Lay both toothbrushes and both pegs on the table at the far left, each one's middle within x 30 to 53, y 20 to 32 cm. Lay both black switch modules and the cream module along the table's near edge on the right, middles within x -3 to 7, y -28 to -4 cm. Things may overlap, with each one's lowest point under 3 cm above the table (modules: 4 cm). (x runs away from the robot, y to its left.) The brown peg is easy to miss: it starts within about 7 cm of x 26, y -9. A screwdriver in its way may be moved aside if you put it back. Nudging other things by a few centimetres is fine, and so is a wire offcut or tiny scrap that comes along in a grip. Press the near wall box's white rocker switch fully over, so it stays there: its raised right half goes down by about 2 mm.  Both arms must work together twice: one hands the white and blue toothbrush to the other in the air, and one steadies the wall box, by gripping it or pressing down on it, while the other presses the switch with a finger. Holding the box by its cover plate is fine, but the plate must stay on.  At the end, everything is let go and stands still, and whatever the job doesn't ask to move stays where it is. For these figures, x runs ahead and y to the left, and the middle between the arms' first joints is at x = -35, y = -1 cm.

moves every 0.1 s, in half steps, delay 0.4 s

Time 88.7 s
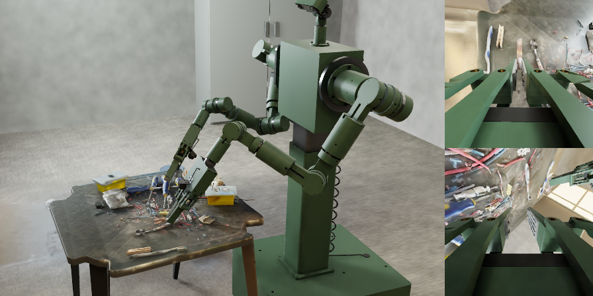C520 R452681689459555427523429433027e548663785 L458691626445583489469492595008e571657624

hold
hold
L500508500
L500516500
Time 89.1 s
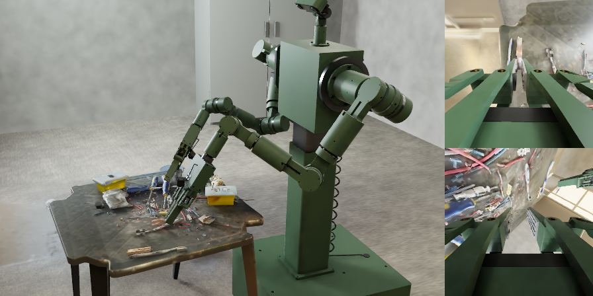C520 R452681689459555427523429433027e548663785 L458686617447583481467500594008e568653621

L502518501
L502518501
L500520500
L500520500
L501520498
L501520498
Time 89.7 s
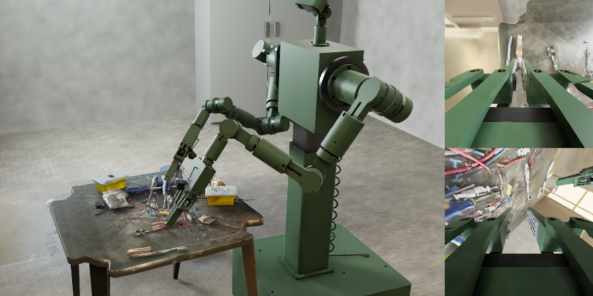C520 R452681689459555427523429433027e548663785 L458689617447583481467500594008e569654621

L502520501
L502516501
L500516500
L500518500
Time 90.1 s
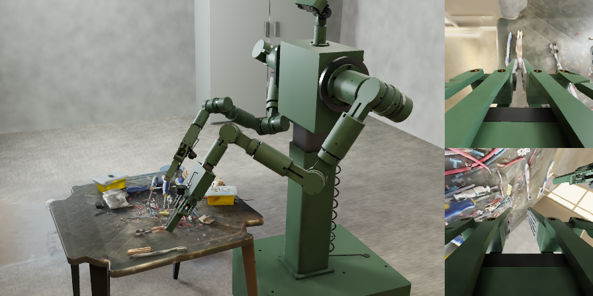C520 R452681689459555427523429433027e548663785 L458693617447583481467500594008e570655621

L500518500
L500516500
L500512500
L501512498
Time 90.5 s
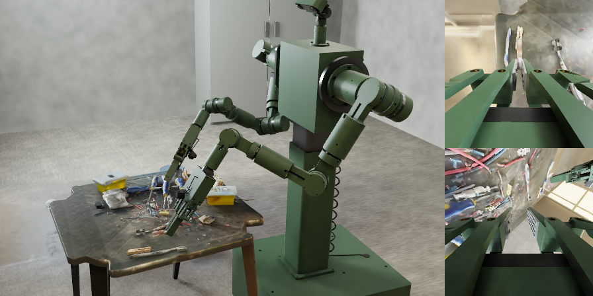C520 R452681689459555427523429433027e548663785 L458697617447583481467500594008e571656621

L501512498
L502510501
L502508501
L500508500
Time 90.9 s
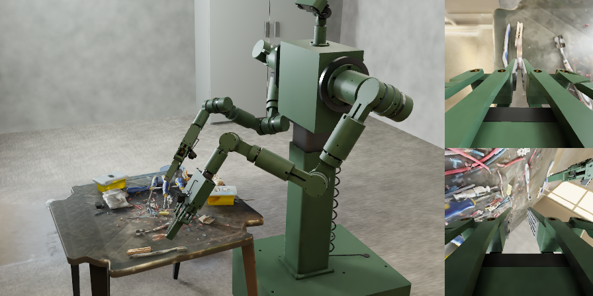C520 R452681689459555427523429433027e548663785 L458700617447583481467500594008e572657621

L500508500
L500506500
L500506500
L500506500
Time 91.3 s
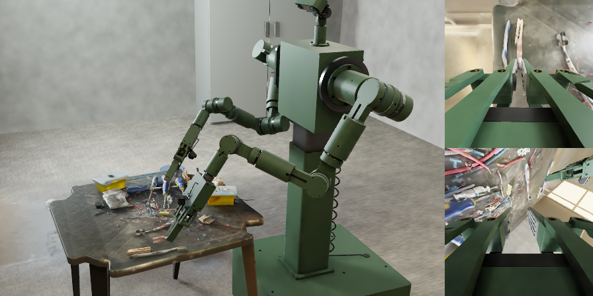C520 R452681689459555427523429433027e548663785 L458702617447583481467500594008e573658621

L500506500
L500504500
L500504500
L500504500
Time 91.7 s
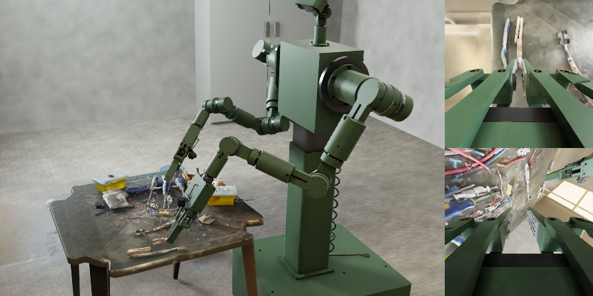C520 R452681689459555427523429433027e548663785 L458703617447583481467500594008e574658621

L501506498
L501506498
L500506500
L500504500
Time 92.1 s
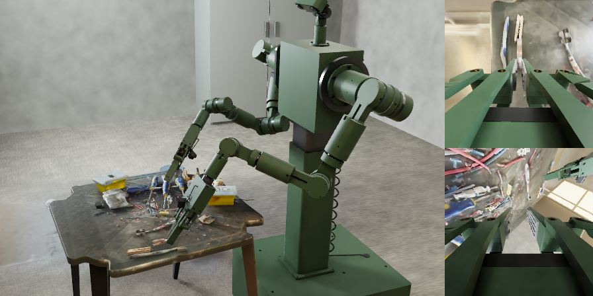C520 R452681689459555427523429433027e548663785 L458704617447583481467500594008e574658621

L500504500
hold
hold
hold
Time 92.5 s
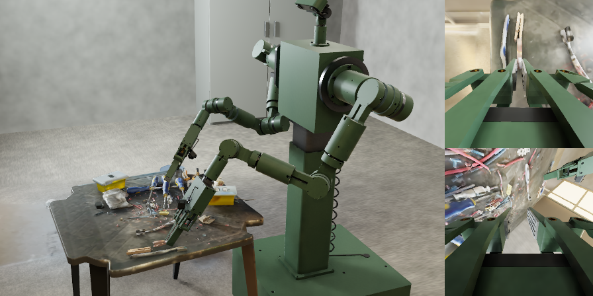C520 R452681689459555427523429433027e548663785 L458705617447583481467500594008e574659621

hold
L500500500500500500519
L500500500500500500519
L500500500500500500515
hold
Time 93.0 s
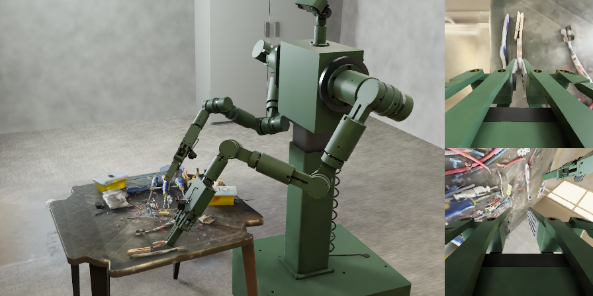C520 R452681689459555427523429433027e548663785 L458706617447583481467500594008e574659621

hold
hold
hold
L504478501
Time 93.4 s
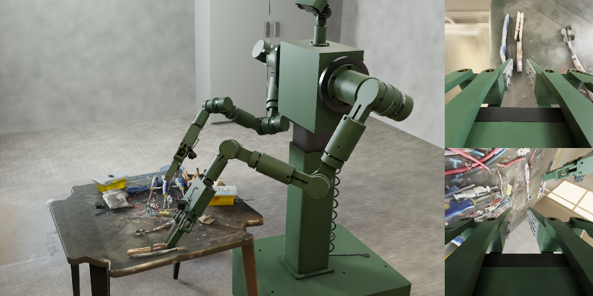C520 R452681689459555427523429433027e548663785 L458706617447583481467500594025e574659621

L506454502
L501428509
L497412514
L497446509
L497486503
hold
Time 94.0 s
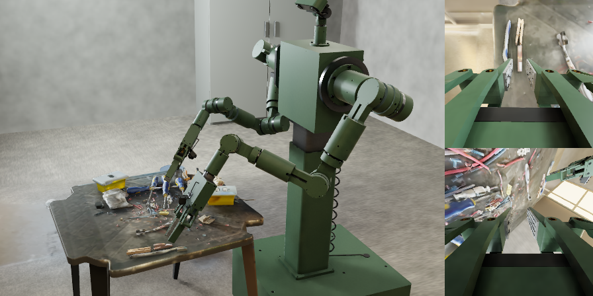C520 R452681689459555427523429433027e548663785 L459699617447583481466500594025e573658621

hold
hold
hold
L499502504501500498500e495496502
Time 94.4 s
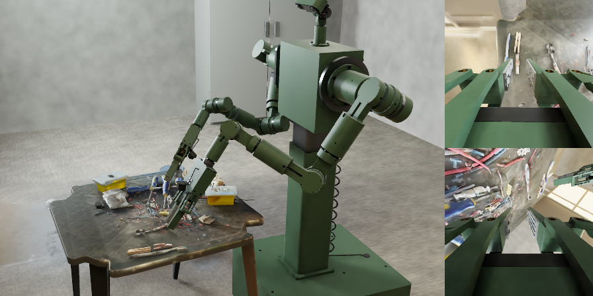C520 R452681689459555427523429433027e548663785 L459690618447583481466500594025e569654622

L492508516504496495500e485488514
L486514535509490493500e471478528
L481518553510486491500e462468542
L481518565510484489500e454458552
L484514575511482487500e452450557
L490510581507482486500e454442560
L497506580505484485500e458440559
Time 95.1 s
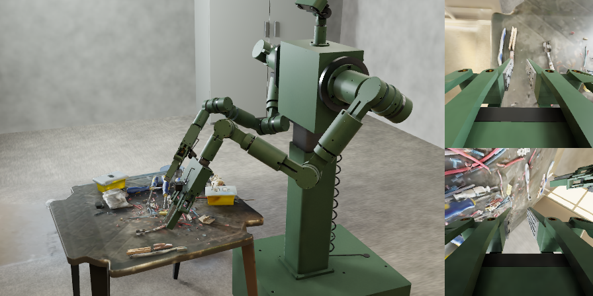C520 R452681689459555427523429433027e548663785 L457693624452586482462498592025e565651626

L504502573505486487500e467444556
L507498564501488490500e476452549
L507498547498490493500e483462536
L505496527499494496500e490476522
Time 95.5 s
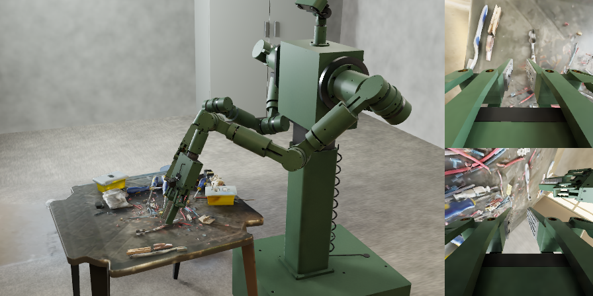C520 R452681689459555427523429433027e548663785 L455697640464591482449497586025e556641638

L502498511e497492508
hold
hold
hold
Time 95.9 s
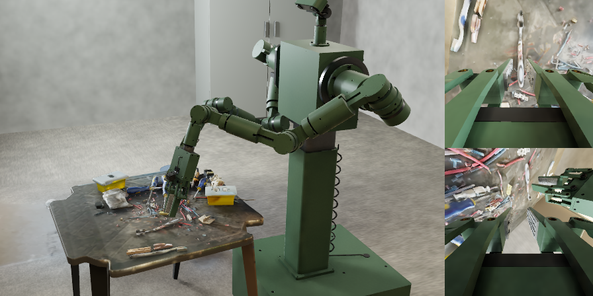C520 R452681689459555427523429433027e548663785 L456697651472594480442500582025e551632647

hold
L497506497500500500506
L496514494500500500506
L496516494500500500505
L497514497
L497512497
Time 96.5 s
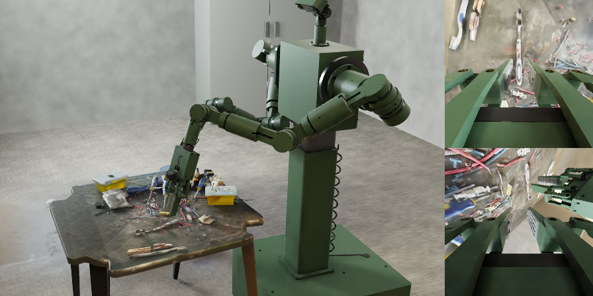C520 R452681689459555427523429433027e548663785 L456697652472594480442500581026e551631647

L497512497e496498482
L499510497e496498482
L499504496
L499506497
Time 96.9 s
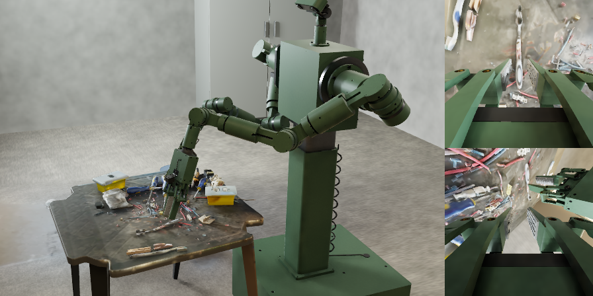C520 R452681689459555427523429433027e548663785 L455700651472594480442500582030e550631647

L497508497
L499508497
L498506499
L498506499
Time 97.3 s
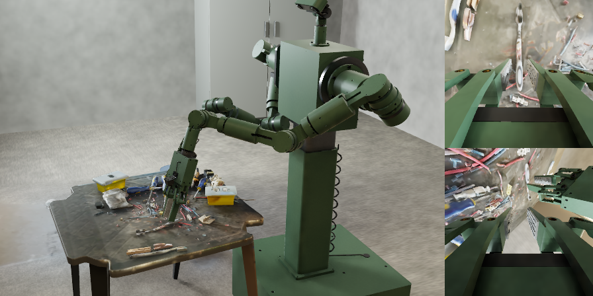C520 R452681689459555427523429433027e548663785 L455702651472594480442500581030e550630645

L498506499e496496486
L498506499e495496483
L499504496
L499504497
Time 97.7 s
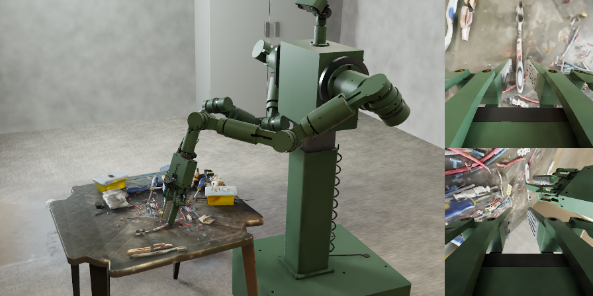C520 R452681689459555427523429433027e548663785 L455703650472594480442500581030e550630644

L498504499
L498504499
L500504500
L500504500
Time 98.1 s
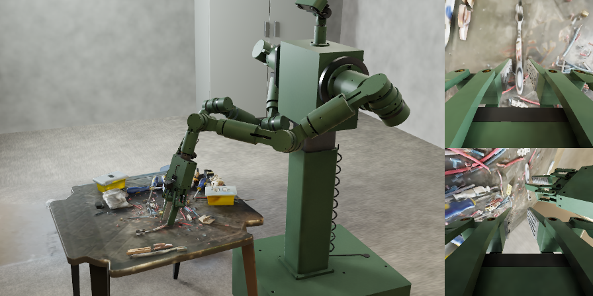C520 R452681689459555427523429433027e548663785 L454704650472594480442500581030e549629643

L498506499
L499506497
Le498496489
L500502500e496496488
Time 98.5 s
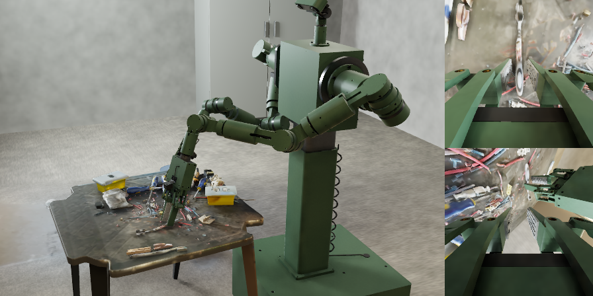C520 R452681689459555427523429433027e548663785 L454705650472594480442500581030e549629643

hold
hold
hold
hold
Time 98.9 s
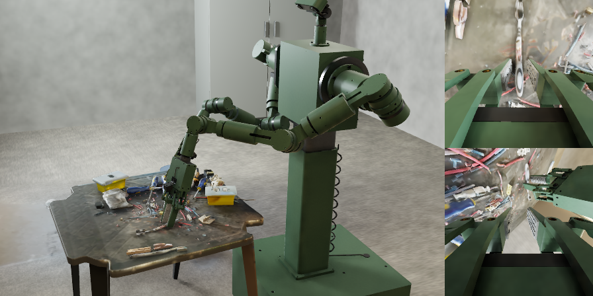C520 R452681689459555427523429433027e548663785 L454706650472594480442500581030e549629642

hold
hold
hold
L500500500500500500495
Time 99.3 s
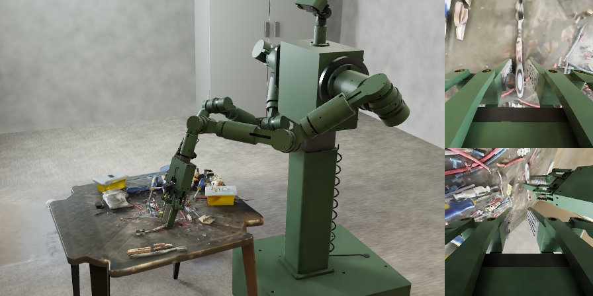C520 R452681689459555427523429433027e548663785 L454706650472594480442500581030e549628642

L500500500500500500495
L500500500500500500495
L500500500500500500489
L500500500500500500495
L500500500500500500489
L500500500500500500492
L500500500500500500495
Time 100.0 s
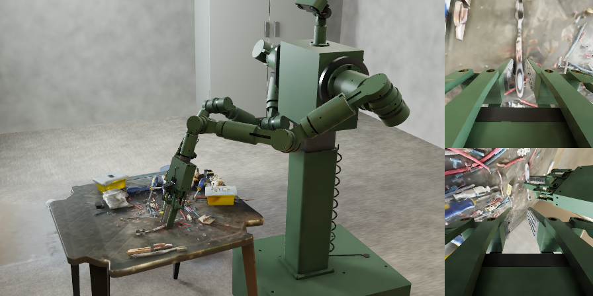C520 R452681689459555427523429433027e548663785 L454706650472594480442500582023e549628642

L500500500500500500493
L500500500500500500495
L500500500500500500495
L499474497500500500505
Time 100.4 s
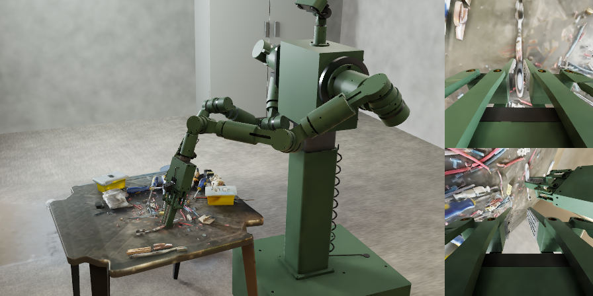C520 R452681689459555427523429433027e548663785 L454706650472594480442500582014e549628642

L499446497
L496418488
L495402479
L494440487
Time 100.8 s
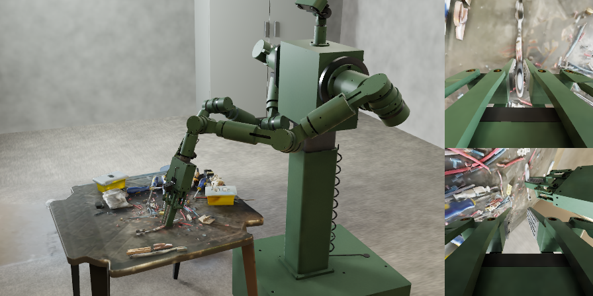C520 R452681689459555427523429433027e548663785 L454705650472594480442500581014e548628641

L495484496
hold
hold
hold
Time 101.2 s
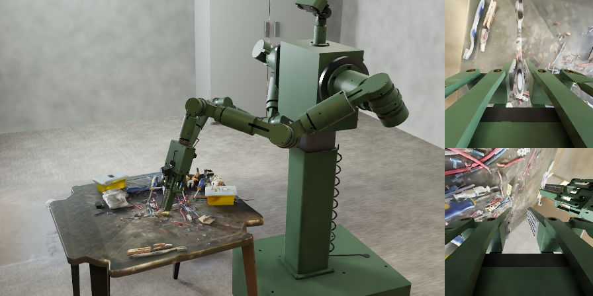C520 R452681689459555427523429433027e548663785 L453689647472594480442500581014e546623639

L497506490500504500500e501504492
L491522465501514498500e504510472
L483538433501524498500e507514450
L481544409501528498500e510518436
L482542400500528500500e512514434
L486532412499522502500e514512441
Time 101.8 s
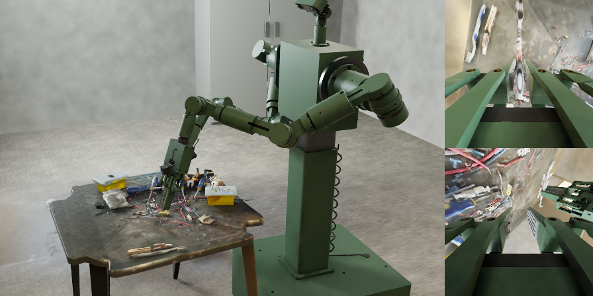C520 R452681689459555427523429433027e548663785 L452690644472594482446500584014e547623635

L493518442499514502500e511508463
L498506476e505504487
L499502496
hold
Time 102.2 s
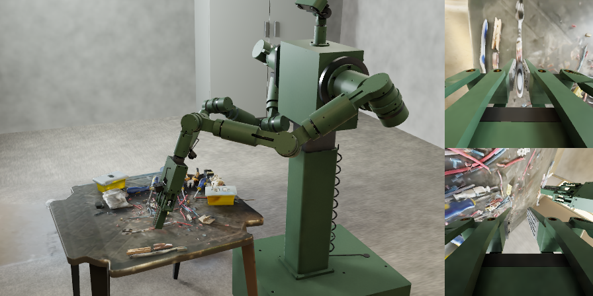C520 R452681689459555427523429433027e548663785 L448698627469594488463500593014e548626625

hold
hold
L500506500
L500510500
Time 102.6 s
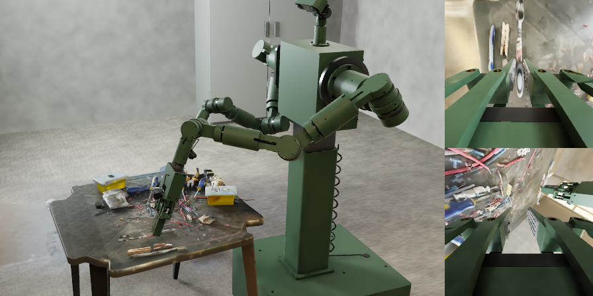C520 R452681689459555427523429433027e548663785 L448699622468594489467500594014e550627621

L502512501
L502510501
L500508500
L500508500
L500508500
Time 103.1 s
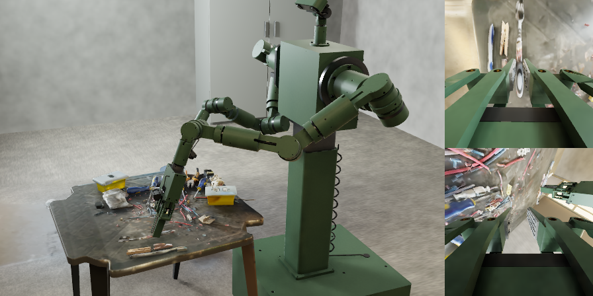C520 R452681689459555427523429433027e548663785 L447701622467594489467500594014e550627621

L500508500
L500506500
L502506501
L502506501
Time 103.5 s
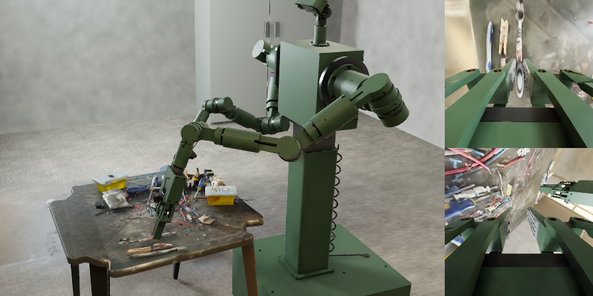C520 R452681689459555427523429433027e548663785 L447702622467594489467500594014e550628622

L500506500
L500504500
L500504500
L500506500
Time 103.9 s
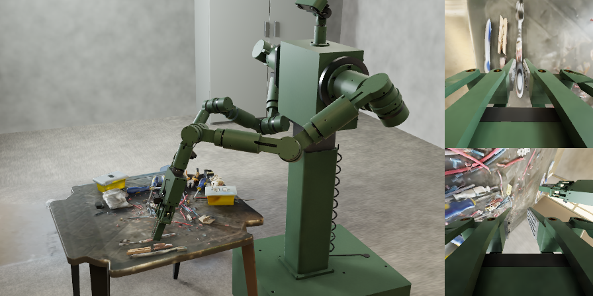C520 R452681689459555427523429433027e548663785 L448704622467594489467500595014e550628622

L500506500
L500504500
L500504500
L500506500
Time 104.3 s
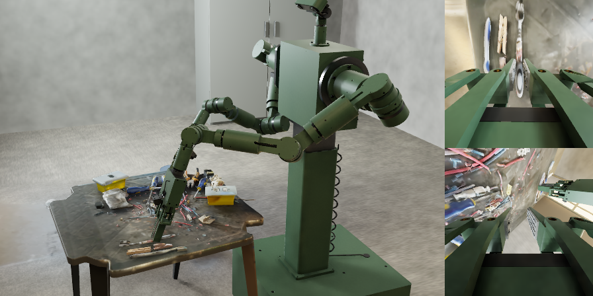C520 R452681689459555427523429433027e548663785 L447705622467594489467500594014e550628622

L502504501
hold
hold
hold
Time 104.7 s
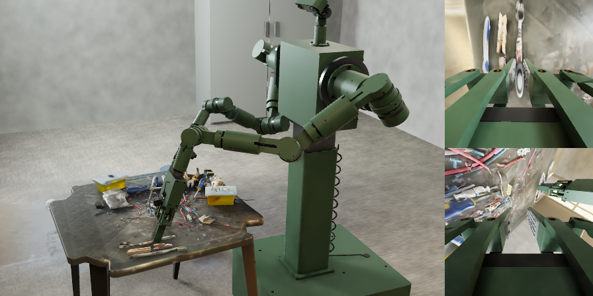C520 R452681689459555427523429433027e548663785 L447706622467594489467500594014e550629622

hold
L500500500500500500514
L500500500500500500514
L500500500500500500512
hold
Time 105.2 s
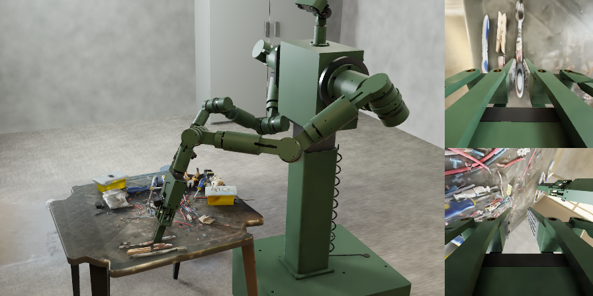C520 R452681689459555427523429433027e548663785 L448706622467594489467500595014e550629622

hold
hold
hold
L500480500
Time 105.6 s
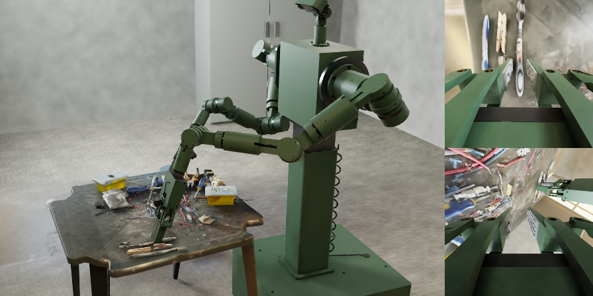C520 R452681689459555427523429433027e548663785 L448706622467594489467500595026e550629622

L502460501
L506442502
L509432503
L513422505
L515416505
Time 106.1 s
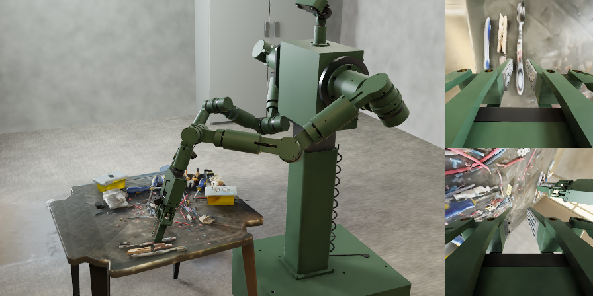C520 R452681689459555427523429433027e548663785 L448703622468594489467500595026e550628622

L507450505
L499486502
hold
hold
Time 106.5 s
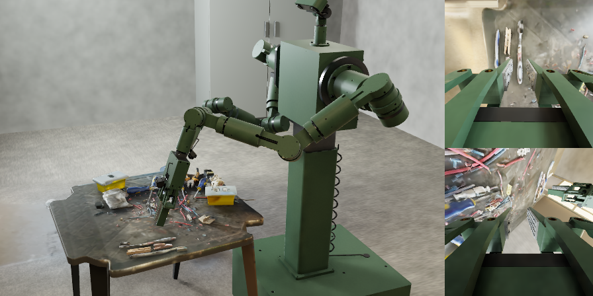C520 R452681689459555427523429433027e548663785 L451688623468594489467500595026e550626620

hold
hold
hold
hold
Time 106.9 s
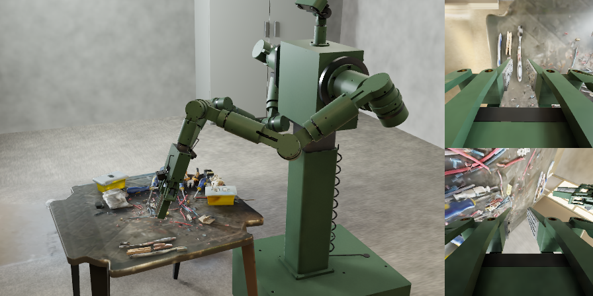C520 R452681689459555427523429433027e548663785 L451684623467594489467500595027e549625619

hold
hold
hold
hold
